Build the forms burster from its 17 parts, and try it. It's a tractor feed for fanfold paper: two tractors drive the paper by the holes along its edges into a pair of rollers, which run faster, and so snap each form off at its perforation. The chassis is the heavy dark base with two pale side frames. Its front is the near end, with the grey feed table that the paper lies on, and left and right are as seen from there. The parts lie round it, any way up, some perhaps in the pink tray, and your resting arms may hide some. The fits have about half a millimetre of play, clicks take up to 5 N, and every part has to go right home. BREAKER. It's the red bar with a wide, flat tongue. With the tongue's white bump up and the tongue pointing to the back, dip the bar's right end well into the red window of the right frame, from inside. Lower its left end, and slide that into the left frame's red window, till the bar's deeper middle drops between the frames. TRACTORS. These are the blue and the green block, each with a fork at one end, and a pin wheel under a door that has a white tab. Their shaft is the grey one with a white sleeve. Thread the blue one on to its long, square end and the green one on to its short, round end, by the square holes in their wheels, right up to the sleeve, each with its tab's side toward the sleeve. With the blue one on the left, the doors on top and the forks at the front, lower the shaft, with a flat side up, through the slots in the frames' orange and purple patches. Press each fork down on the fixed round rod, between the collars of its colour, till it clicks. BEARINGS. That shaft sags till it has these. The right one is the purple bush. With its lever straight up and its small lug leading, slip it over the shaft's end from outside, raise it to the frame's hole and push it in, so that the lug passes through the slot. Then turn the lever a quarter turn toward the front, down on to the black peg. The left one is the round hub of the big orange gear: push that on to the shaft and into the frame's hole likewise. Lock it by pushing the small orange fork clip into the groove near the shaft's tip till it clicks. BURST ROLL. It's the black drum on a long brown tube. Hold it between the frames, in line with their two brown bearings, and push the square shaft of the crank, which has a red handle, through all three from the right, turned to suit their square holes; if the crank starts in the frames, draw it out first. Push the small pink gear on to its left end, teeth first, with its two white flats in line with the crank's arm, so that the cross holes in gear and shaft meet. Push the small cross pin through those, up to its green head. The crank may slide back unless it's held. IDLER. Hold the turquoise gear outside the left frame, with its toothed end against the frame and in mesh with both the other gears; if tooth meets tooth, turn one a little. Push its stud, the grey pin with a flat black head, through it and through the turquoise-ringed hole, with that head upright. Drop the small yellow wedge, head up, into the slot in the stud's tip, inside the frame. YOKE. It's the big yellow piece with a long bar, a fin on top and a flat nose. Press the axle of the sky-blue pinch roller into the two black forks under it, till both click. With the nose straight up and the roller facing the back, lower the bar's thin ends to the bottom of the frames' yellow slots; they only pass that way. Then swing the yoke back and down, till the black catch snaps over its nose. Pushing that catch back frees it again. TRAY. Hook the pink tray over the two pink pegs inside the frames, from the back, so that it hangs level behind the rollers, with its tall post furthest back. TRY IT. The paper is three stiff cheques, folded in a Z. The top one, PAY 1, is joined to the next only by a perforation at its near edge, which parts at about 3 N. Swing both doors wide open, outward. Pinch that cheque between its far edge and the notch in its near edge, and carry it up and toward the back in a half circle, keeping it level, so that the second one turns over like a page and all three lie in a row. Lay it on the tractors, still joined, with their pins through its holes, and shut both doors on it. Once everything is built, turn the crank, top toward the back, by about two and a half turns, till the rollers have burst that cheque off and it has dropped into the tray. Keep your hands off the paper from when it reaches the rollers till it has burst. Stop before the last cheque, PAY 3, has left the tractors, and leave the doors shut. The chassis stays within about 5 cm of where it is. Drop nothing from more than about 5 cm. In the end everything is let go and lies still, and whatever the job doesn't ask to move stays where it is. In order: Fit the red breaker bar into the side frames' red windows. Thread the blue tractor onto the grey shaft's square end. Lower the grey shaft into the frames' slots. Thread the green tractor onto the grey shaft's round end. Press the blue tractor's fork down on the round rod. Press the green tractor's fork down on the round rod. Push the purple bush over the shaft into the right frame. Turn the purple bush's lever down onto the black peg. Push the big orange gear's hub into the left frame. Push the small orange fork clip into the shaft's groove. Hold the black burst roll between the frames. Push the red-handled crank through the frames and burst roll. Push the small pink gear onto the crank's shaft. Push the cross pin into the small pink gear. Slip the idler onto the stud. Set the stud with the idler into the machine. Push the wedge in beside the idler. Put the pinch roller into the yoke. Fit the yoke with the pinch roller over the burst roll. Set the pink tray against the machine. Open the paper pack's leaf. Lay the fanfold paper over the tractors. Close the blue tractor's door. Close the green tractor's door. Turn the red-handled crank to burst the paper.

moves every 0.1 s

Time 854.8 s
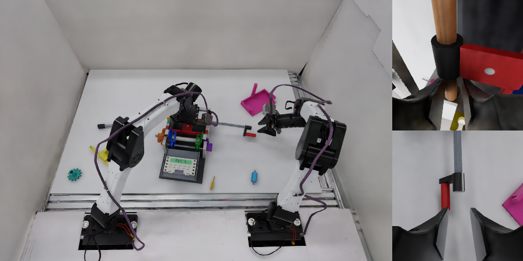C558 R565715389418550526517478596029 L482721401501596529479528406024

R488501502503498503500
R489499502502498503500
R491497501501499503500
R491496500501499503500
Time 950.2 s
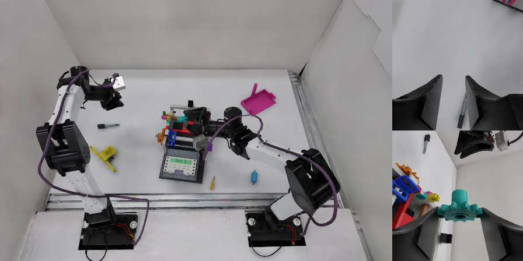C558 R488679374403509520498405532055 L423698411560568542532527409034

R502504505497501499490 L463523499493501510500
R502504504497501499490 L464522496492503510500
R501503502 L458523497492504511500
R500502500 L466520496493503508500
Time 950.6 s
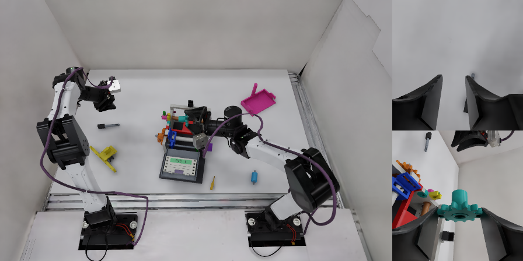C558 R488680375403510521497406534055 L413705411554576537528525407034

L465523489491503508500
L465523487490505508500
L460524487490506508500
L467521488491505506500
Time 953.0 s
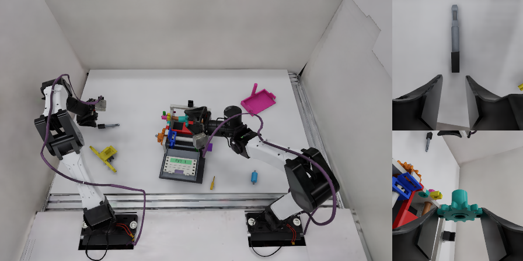C558 R488680375403511521497406535055 L388728400544589510511506401034

L500501497
L501498499
L501496501
L500496503
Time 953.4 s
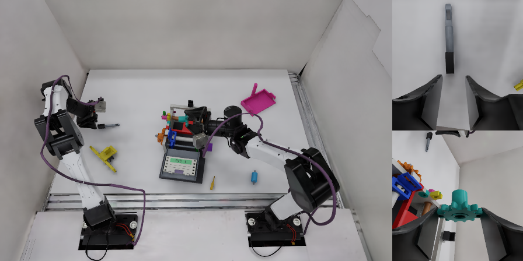C558 R488680375403511521497406535055 L389728399545589508511504401034

L500496504
L500497504
L500498503
hold
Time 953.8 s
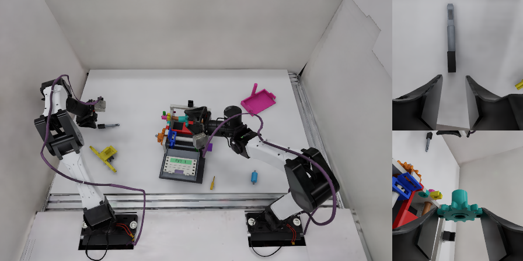C558 R488680375403511521497406535055 L388728399545589509511505401034

hold
L502504503500499501500
L504509504499497501500
L505514505498497501500
L506517505498497501500
L507517502497498501500
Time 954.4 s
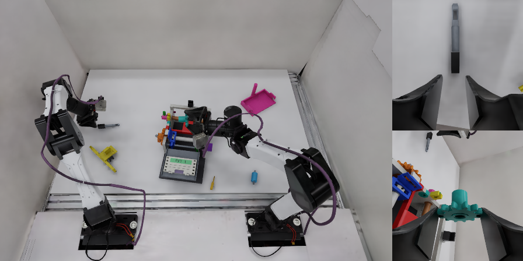C558 R488680375403511521497406535055 L388729401544589510512505401034

L507519501497498500500
L506519500497498500500
L505519500
L506519500
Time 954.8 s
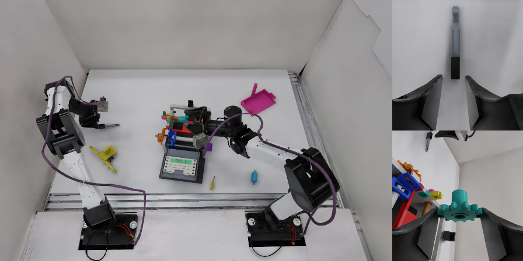C558 R488680375403511521497406535055 L389731401544589510513504401034

L508519500
L508518500
L507516500
L505512500
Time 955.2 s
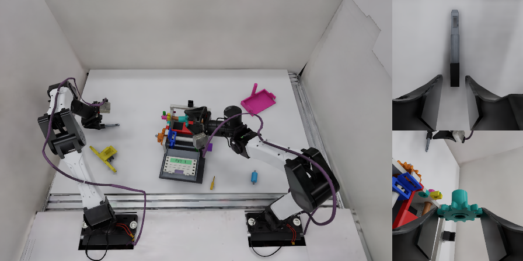C558 R488680375403511521497406535055 L391733401544589509513504401034

L503510500
L503510499
L503509498
L503509498
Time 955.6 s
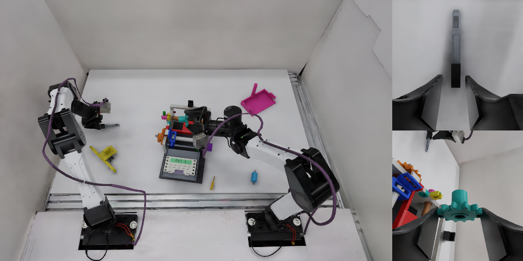C558 R488680375403511521497406535055 L391734402544589509513504401034

L503508498
L502505499
L501503500
hold
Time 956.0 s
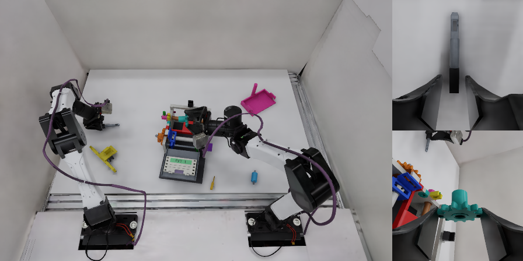C558 R488680375403511521497406535055 L392736401544589509514503401034

hold
hold
L500501498
L499502497500501500500
L499501497
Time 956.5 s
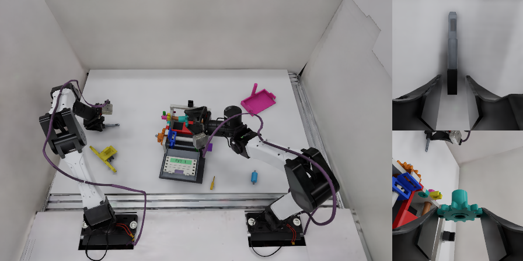C558 R488680375403511521497406535055 L392737401544590508514502401034

hold
L498498500
L498498500
L498498501
L498498501
L498498500
L498498500
L498498500501501501466
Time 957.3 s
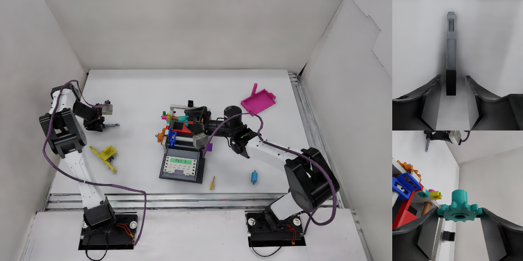C558 R488680375403511521497406535055 L392737401544590508514502401028

L498498501501501501466
L498498500501501501479
L498498501501501501490
L498498501501501501490
L498498501501501501490
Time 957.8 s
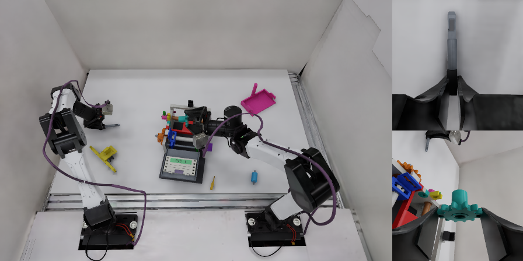C558 R488680375403511521497406535055 L392737400544590507514501401012

L498498501
L498498501
L498498501
L499498501
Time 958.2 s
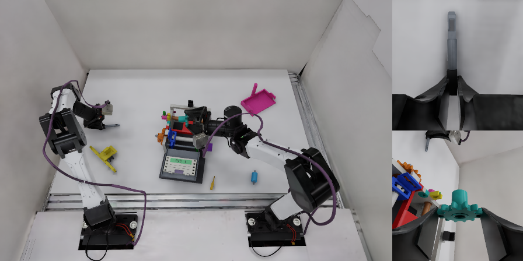C558 R488680375403511521497406535055 L392737400544590507513502401012

L499498501
L498498501
L499498501
L499498501
L499498501
L499498501
L499498501
L499498501
L499498501
L499498501
L499498501
L499498501
L499498501
L499498501
L499498501
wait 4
L500490501
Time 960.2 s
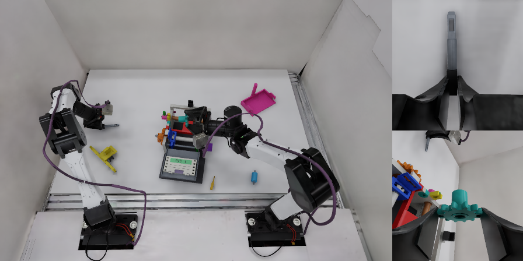C558 R488680375403511521497406535055 L391737400543590507513502401011

L500481501
L511468501501501498490
L524460498501502496490
L543453493501503494490
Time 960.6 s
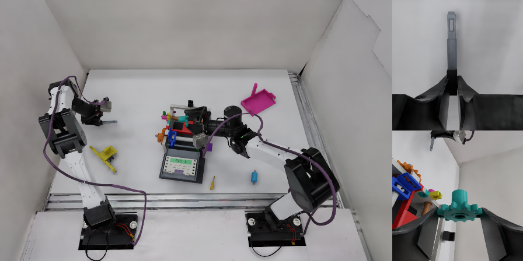C558 R488680375403511521497406535055 L391731403540591510512505401011

L559447493502504493490
L571444490503505491490
L576450484501505489490
L577459477499504487490
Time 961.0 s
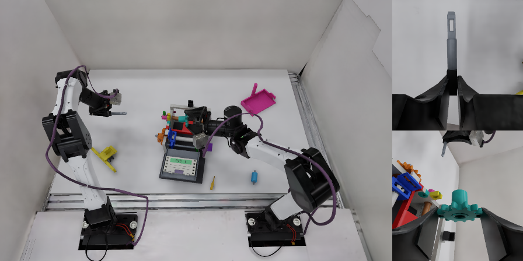C558 R488680375403511521497406535055 L408714403541590514503514401011

L576464474498504486490
L568471472498503486490
L561473474499503487490
L554476476499503487490
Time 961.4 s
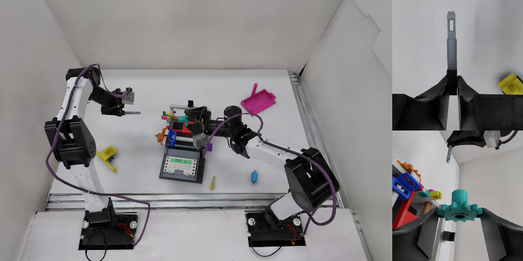C558 R488680375403511521497406535055 L425704396546588512498515401012

L540484484499501489490
L540486483499502488490
L542487480498502488490
L547484475498504488490
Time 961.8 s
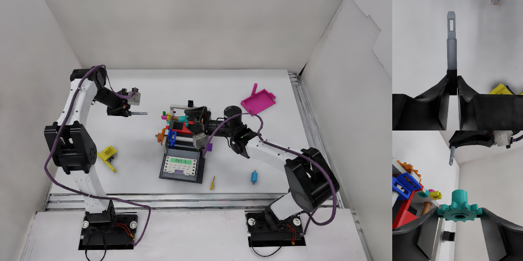C558 R488680375403511521497406535055 L434699392549586512496516401012

L541484480499503489490
L541483478499504488490
L540485476498503488490
L542487474497504488490
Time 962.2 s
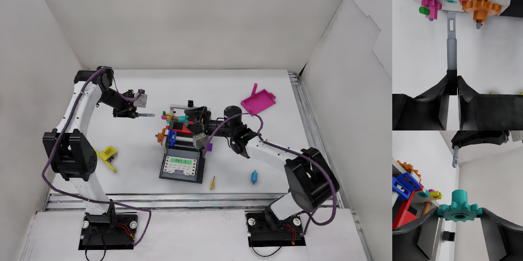C558 R488680375403511521497406535055 L442694387553584512493518402012

L544486473498504488490
L541486475498504488490
L536489477497503489490
L527494484497502490490
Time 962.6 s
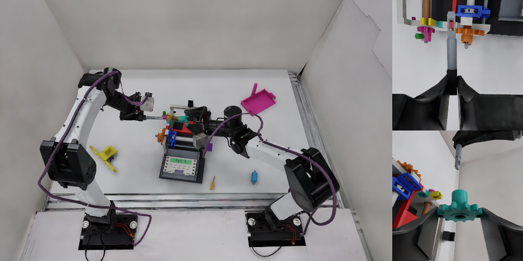C558 R488680375403511521497406535055 L452689380556582511489521403012

L526498489496501491490
L525501492496501492490
L526501493496501493490
L525501492496501493490
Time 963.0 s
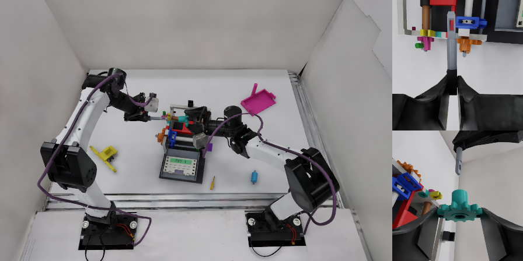C558 R488680375403511521497406535055 L457688378558581510488521403012

L522500493496500493490
L520501494496500493490
L519500494496500494490
L520501494496501494490
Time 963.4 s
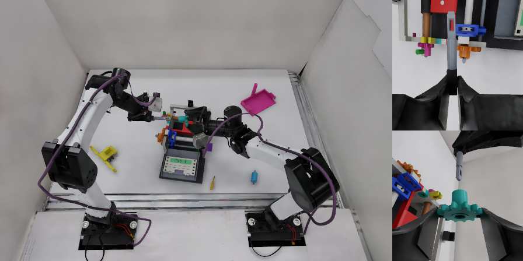C558 R488680375403511521497406535055 L460687378559580510489520403012

L518501494496501494490
L514501495497501495490
L511502495497500495490
L510502496497500495490
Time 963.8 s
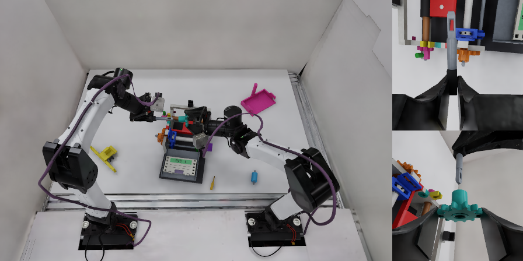C558 R488680375403511521497406535055 L462687378559580510489520403012

L510502495497501495490
L510502495497501495490
L509502495497501495490
L507500496498501496490
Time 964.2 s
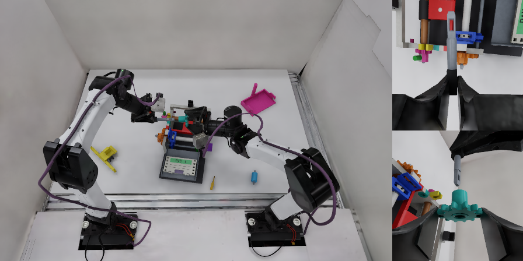C558 R488680375403511521497406535055 L463688377560579509490519402012

L505499497499501497490
L503498498
L502499499
hold
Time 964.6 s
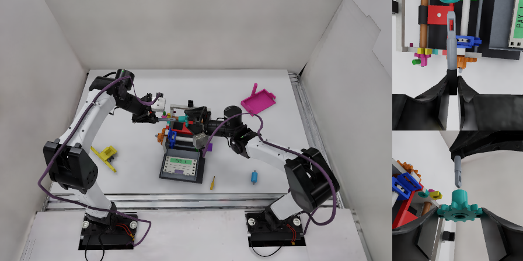C558 R488680375403511521497406535055 L464688377563578508490518402012

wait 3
L501500499
L503499499500498501490
L505499498500497502490
L505498499500496502490
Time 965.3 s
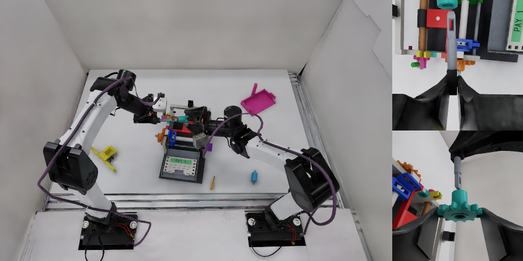C558 R488680375403511521497406535055 L466687375563577507490518402012

L504499500501496503490
L502500502501495504490
L502501502501495504490
L504500502501495504490
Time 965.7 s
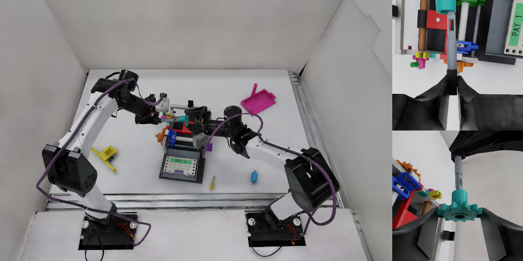C558 R488680375403511522497406534055 L467686375561578509493517402012

L504501502501497503490
L504501503501498502490
L504502503
L504502503
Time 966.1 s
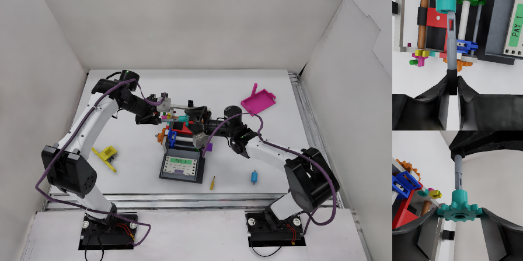C558 R488680375403511522497406534055 L467686375560579511495517402012

L504502504
L504501504
L503501503
L502501502
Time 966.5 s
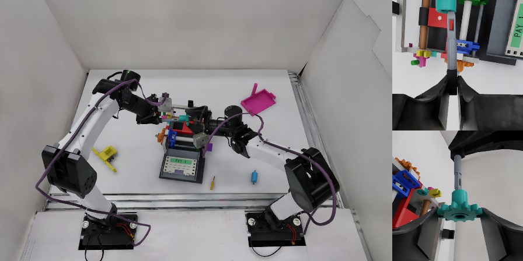C558 R489680376403511522498406534055 L467686375559580512495518402012

L502501501
L502501501
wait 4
L500501501
L498501501
L497501501
L496501501
L494501501
L493502500
L493501500
L493501500
L494500501
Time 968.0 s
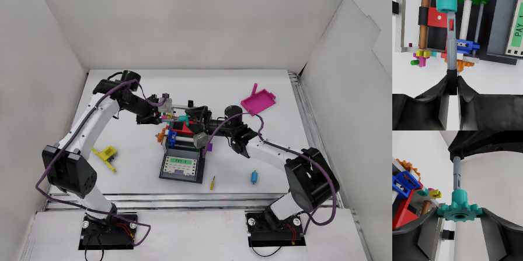C558 R489680375403511522497406535055 L467687375559580512495518402012

L494500501
L494500501
L495500500
R503500504 L495501499
